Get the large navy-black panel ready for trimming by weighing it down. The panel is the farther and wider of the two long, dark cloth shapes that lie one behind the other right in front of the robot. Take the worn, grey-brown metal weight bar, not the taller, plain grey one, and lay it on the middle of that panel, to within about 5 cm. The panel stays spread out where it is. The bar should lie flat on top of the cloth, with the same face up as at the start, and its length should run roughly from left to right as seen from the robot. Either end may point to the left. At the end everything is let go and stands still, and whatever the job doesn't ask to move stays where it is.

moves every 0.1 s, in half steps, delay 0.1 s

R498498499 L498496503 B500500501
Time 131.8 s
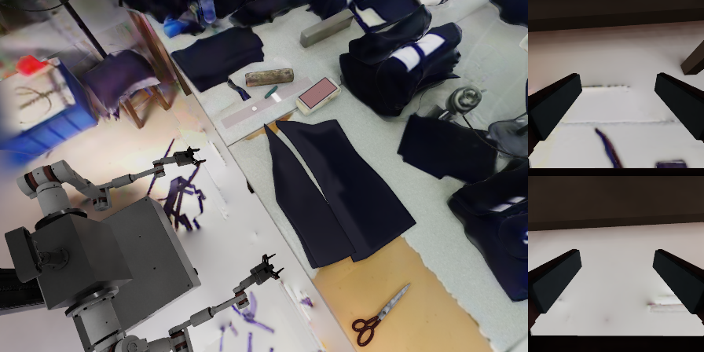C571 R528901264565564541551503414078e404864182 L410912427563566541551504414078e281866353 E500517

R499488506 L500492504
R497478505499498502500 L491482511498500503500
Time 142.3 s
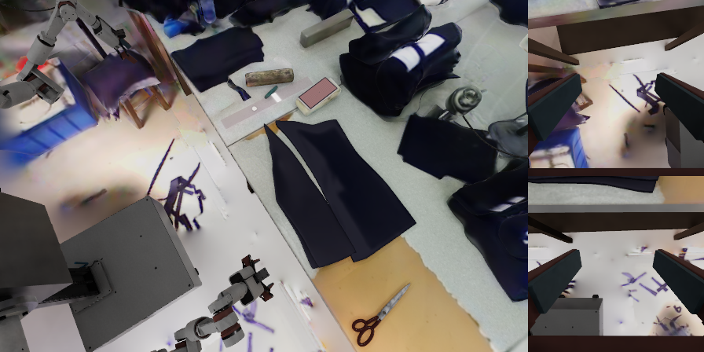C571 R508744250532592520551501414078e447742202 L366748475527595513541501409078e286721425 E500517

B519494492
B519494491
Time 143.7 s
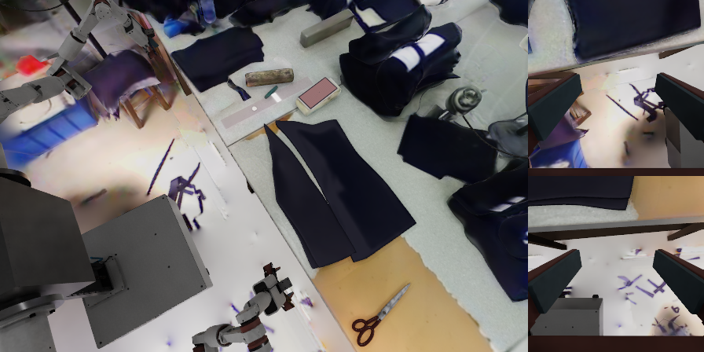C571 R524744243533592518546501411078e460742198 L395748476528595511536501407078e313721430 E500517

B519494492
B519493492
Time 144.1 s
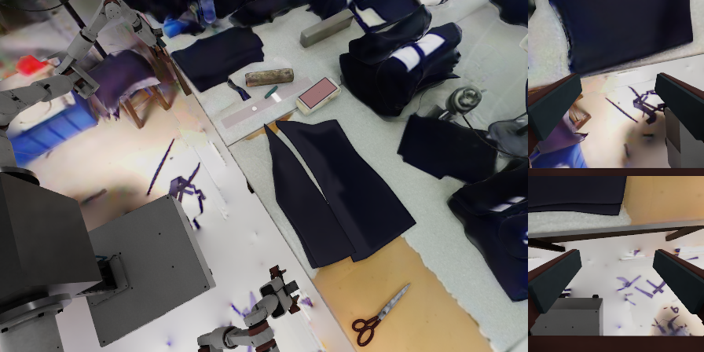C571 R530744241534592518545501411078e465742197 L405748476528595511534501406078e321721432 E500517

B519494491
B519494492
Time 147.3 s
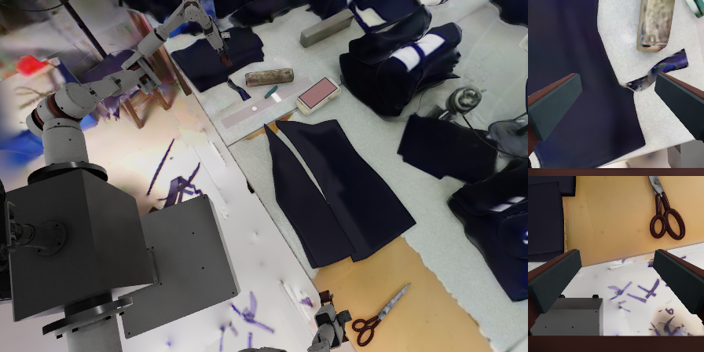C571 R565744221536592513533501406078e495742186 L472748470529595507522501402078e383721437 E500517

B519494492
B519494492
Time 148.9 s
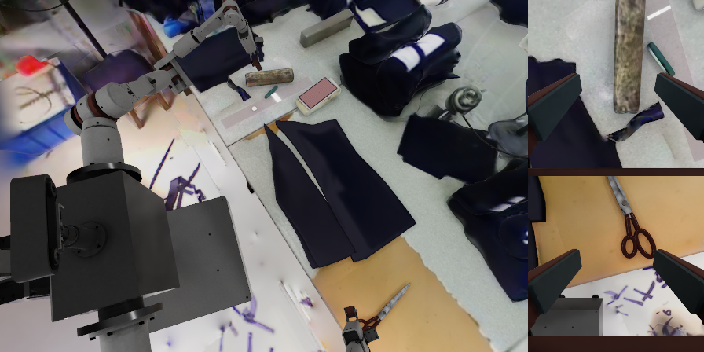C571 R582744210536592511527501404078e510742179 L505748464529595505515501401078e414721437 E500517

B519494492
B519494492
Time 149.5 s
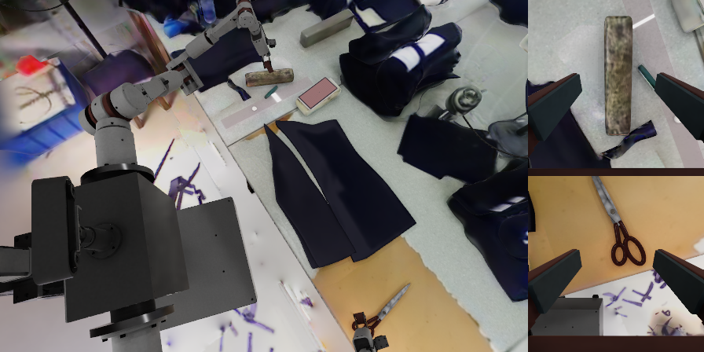C571 R587744206537592510525501403078e514742177 L515748462529595505513501401078e423721437 E500517

hold
hold
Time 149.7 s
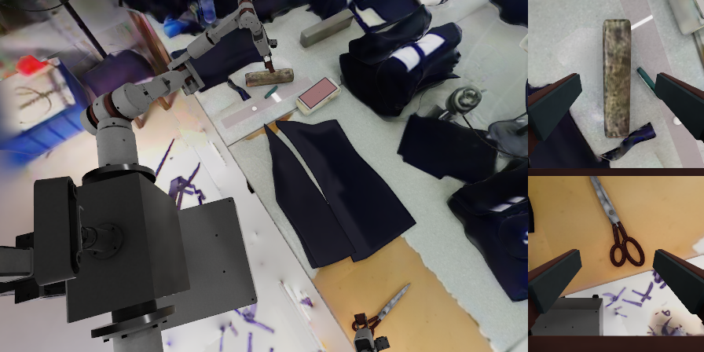C571 R587744206537592510525501403078e515742177 L515748462529595505513501401078e424721437 E500517

hold
L498502499499500502491
L498506499499500502491
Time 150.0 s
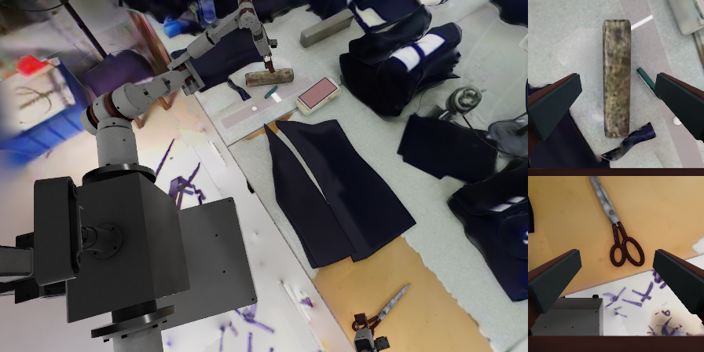C571 R587744206537592510525501403078e515742177 L515748462529596504513501401073e424721437 E500517

L496516499500500500494
L494524498
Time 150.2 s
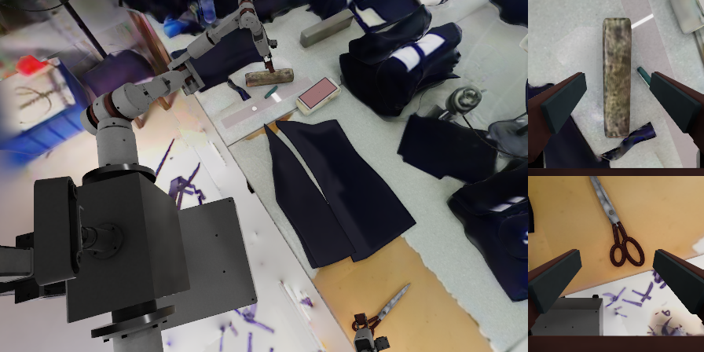C571 R587744206537592510525501403078e515742177 L515750462529596504513500401069e423722436 E500517

L492534500
L492540500499500502500
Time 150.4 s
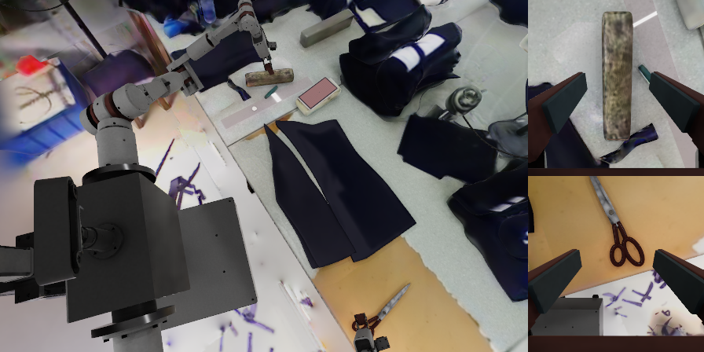C571 R587744206537592510525501403078e515742177 L514753462529596504513501401069e422723436 E500517

L494548498
L496554499
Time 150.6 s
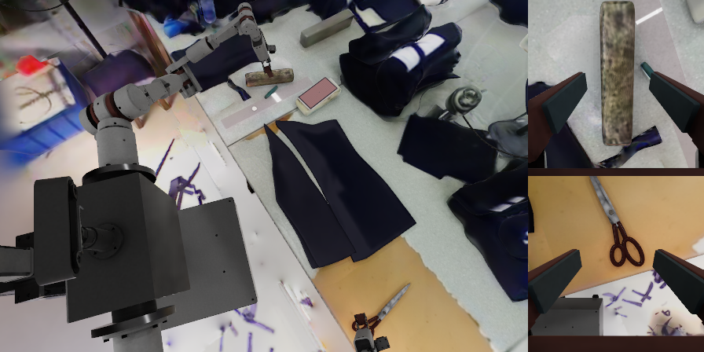C571 R587744206537592510525501403078e515742177 L514759462529596504513501401069e420726434 E500517

L497552497
L499546498
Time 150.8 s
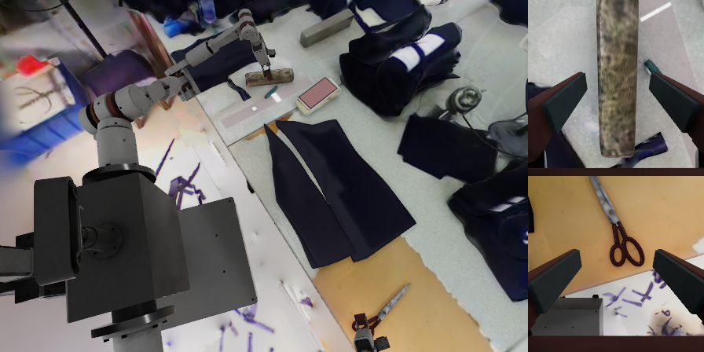C571 R587744206537592510525501403078e515742177 L514763461528596504513501401069e419728433 E500517

L498536499
L498528499
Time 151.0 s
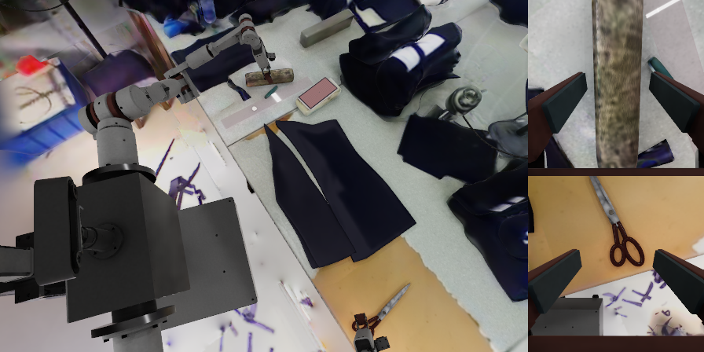C571 R587744206537592510525501403078e515742177 L514767461528596504513501401069e418730432 E500517

L498518499
L498510499
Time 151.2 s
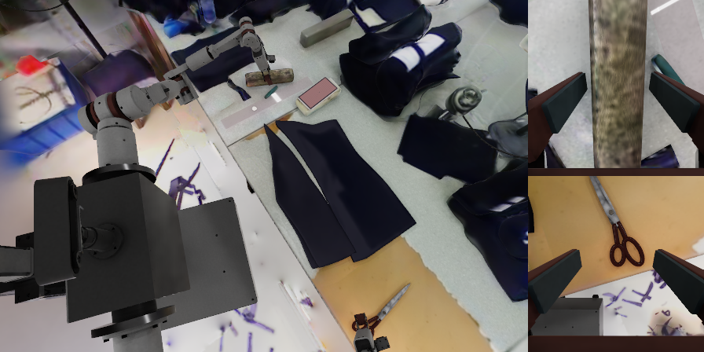C571 R587744206537592510525501403078e515742177 L513770461528596504513501401069e417730431 E500517

L501504498500500500460
L500500500500500500460
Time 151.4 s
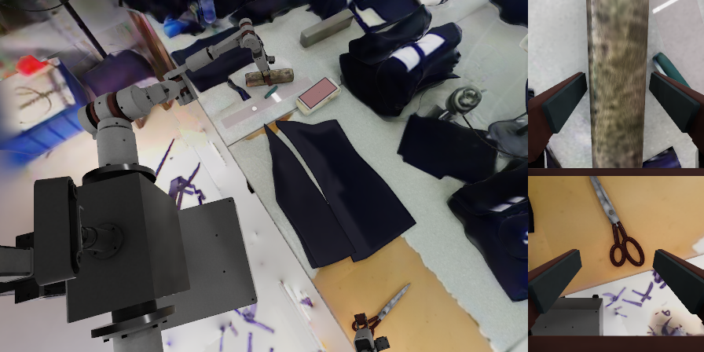C571 R587744206537592510525501403078e515742177 L513770462528596504513501401054e417731431 E500517

L500500500500500500460
L500500500500500500460
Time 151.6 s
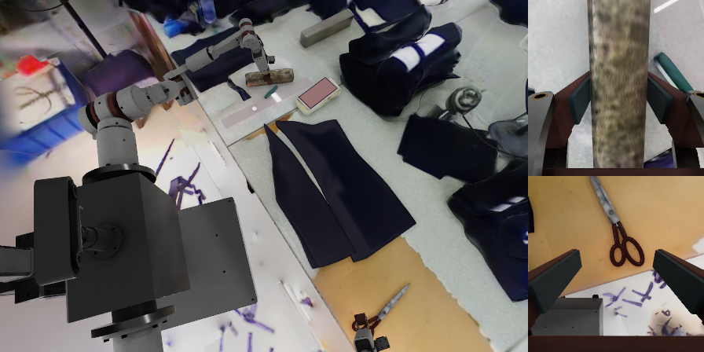C571 R587744206537592510525501403078e515742177 L513770462528596505513501401051e417731431 E500517

L500500500500500500460
L500500500500500500460
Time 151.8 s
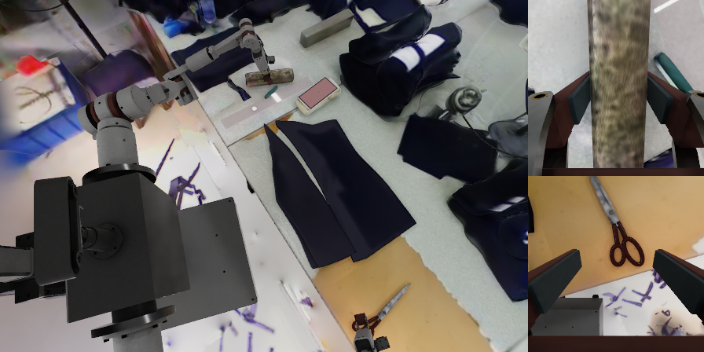C571 R587744206537592510525501403078e515742177 L513770462528596505513501401051e417731431 E500517

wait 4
L500496500
L500492500
L500484500
L500478500
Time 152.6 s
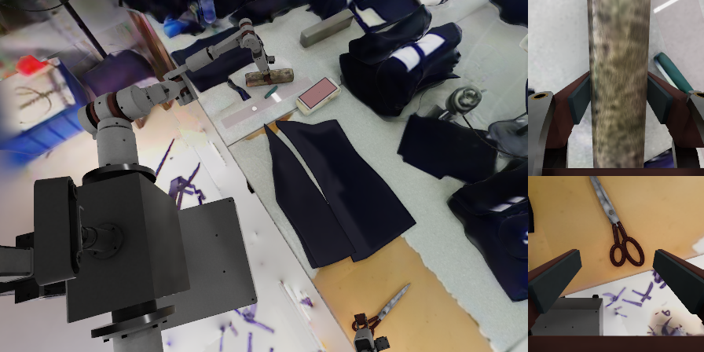C571 R587744206537592510525501403078e515742177 L513770461527596504514500401050e417730431 E500517

L499472498
L499462498
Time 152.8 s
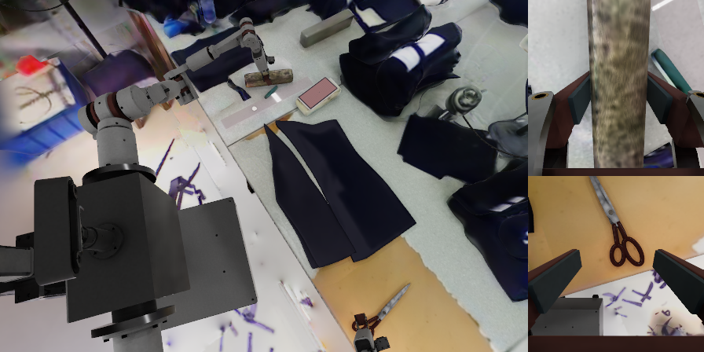C571 R587744206537592510525501403078e515742177 L512769460526597503513499401050e418730432 E500517

L497450495
L494442490501502498490
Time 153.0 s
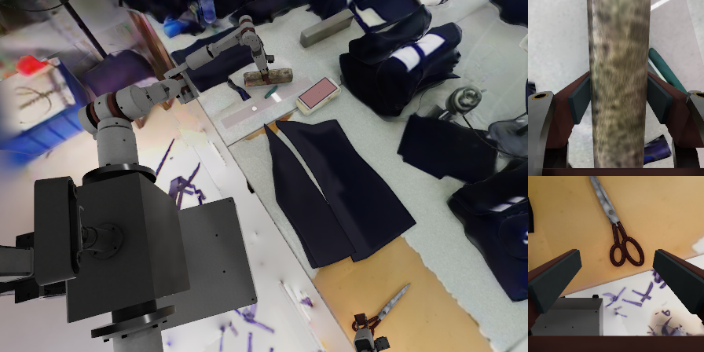C571 R587744206537592510525501403078e515742177 L511763459526597503513499401050e419728433 E500517

L493444478501504498490
L492448469501506498490
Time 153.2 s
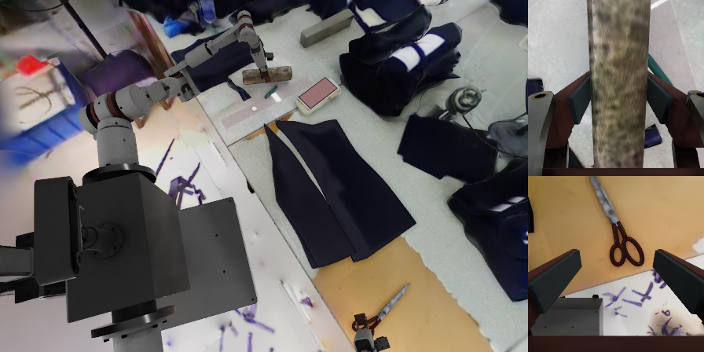C571 R587744206537592510525501403078e515742177 L510759457526597502512499401050e419727433 E500517

L491456456501508498490
L491460448501510498490
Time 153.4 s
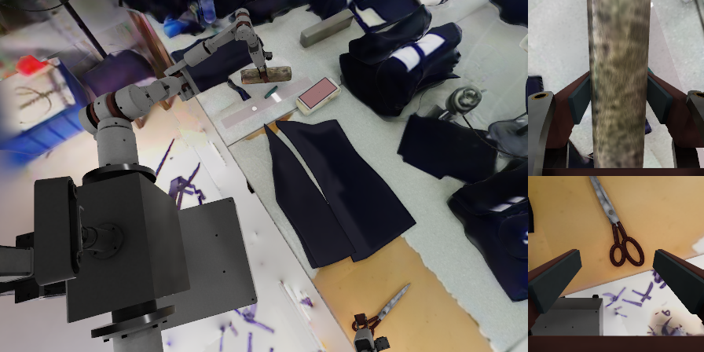C571 R587744206537592510525501403078e515742177 L509755452526597502509499400050e419727434 E500517

L496470437501512498490
L500476430501512496490
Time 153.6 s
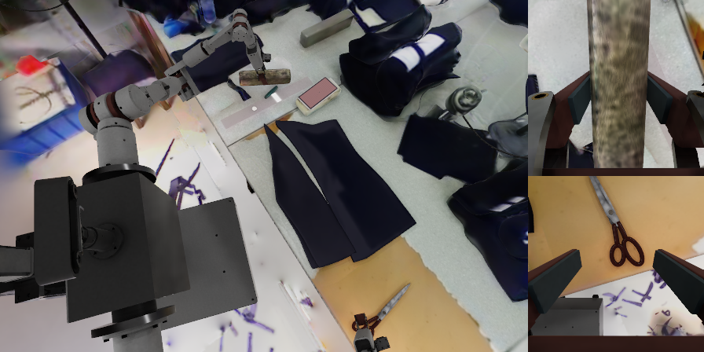C571 R587744206537592510525501403078e515742177 L507752445526597500505499400050e420728433 E500517

L510484424501516498490
L516490422501518498490
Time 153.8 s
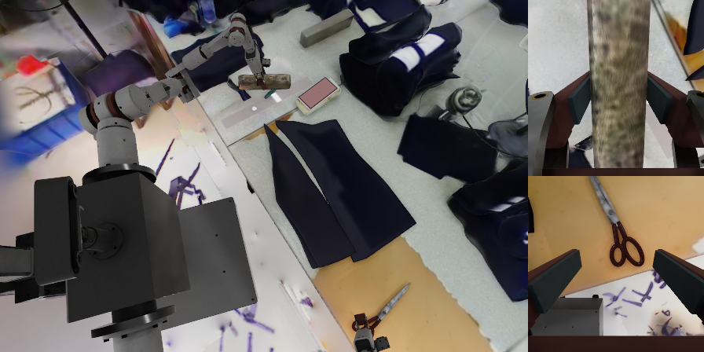C571 R588744206537592510525501403078e515742177 L508751437526597499499499400050e421729432 E500517

L528492416501520498490e537514477
L535494412501522498490e548512475
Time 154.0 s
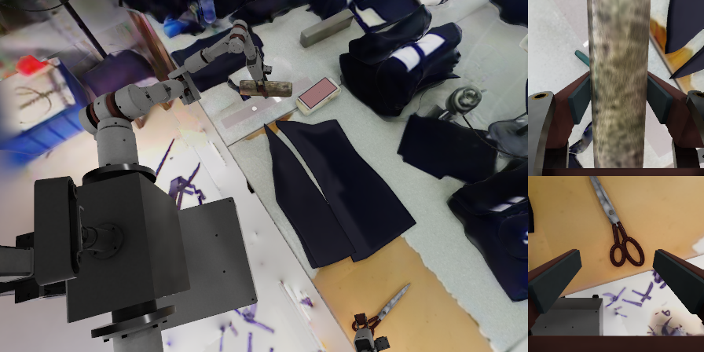C571 R588744206537592510525501403078e515742177 L510751428526597497492499400050e425730430 E500517

L550494405501524498490
L556494403501526498490
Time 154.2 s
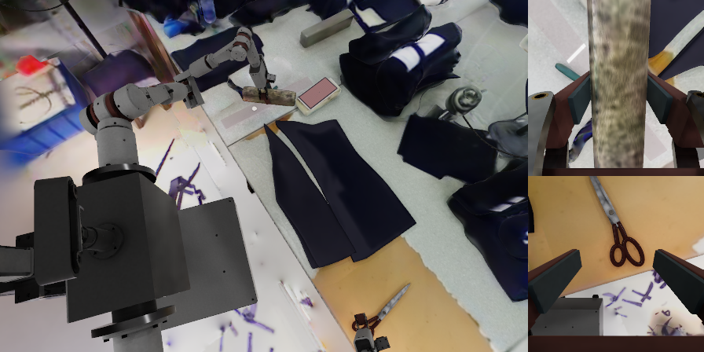C571 R588744206537592510525501403078e515742177 L514751418525597495482499402050e430731427 E500517

L566492397499528498490
L571492395499530498490
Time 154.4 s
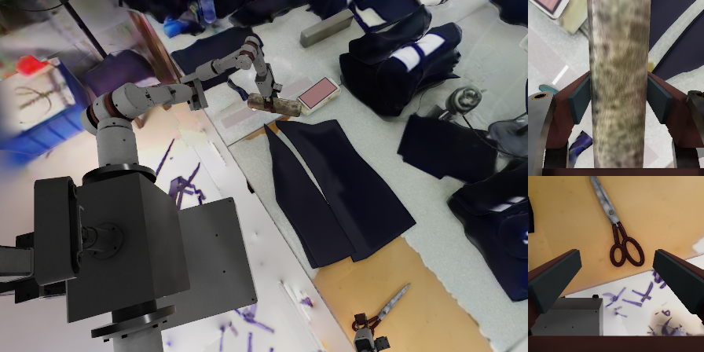C571 R588744206537592510525501403078e515742177 L521751407525597492472499404050e437730425 E500517

L577492394501530498490
L579492397501530498490
